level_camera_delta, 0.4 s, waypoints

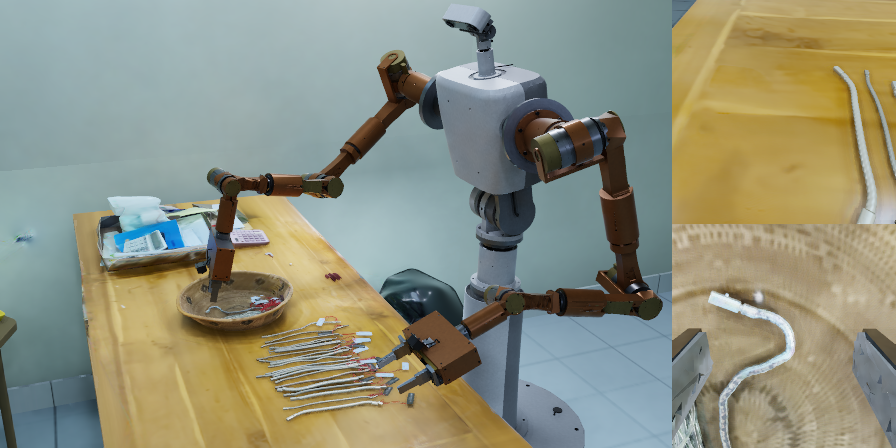R -313 819 1739, -21 98 -5, -25 -1 97, 48. L 111 771 1267, -86 38 -33, -37 -3 93, 84. Camera 874, 0 34 94, 100 0 0

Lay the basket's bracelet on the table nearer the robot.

R503536502499499501482 L500500500500500500500
